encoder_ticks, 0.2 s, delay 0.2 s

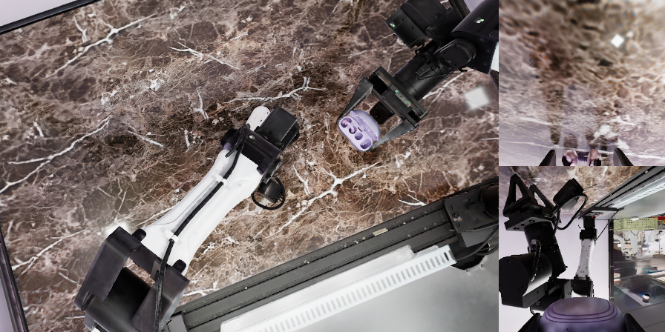R joints 27 93 64 -52 -70 101, 213 -135 193, -32 89 -34, -94 -33 3, 65. L joints -58 128 96 -59 -18 86, 264 76 16, 23 19 -96, -59 81 2, 45. Camera 126 91 766, 17 -7 -98, -37 -93 0
2360,3106,2776,1456,1257,3196,65,1391,3506,3135,1375,1848,3028,45

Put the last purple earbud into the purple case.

2360,3106,2776,1456,1257,3196,60,1390,3505,3131,1381,1849,3028,45
